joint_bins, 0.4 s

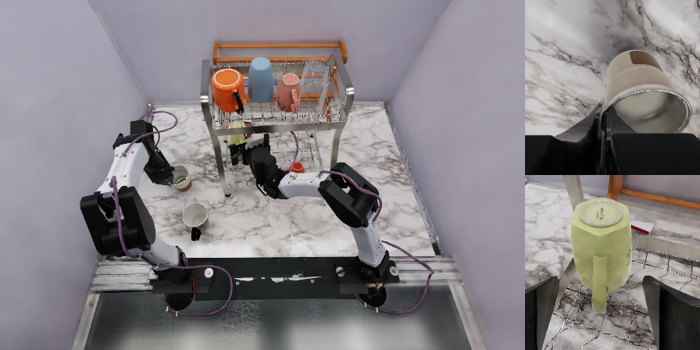R joints 51 122 72 46 28 1, 426 102 135, 92 37 -9, 37 -93 0, 87. L joints 13 92 71 -56 0 -23, 295 367 100, 21 7 -97, 58 -81 7, 6. Camera -113 42 855, 49 -1 -87, -1 -100 0

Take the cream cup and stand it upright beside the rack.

128 127 127 128 128 128 254 128 128 128 128 128 127 0
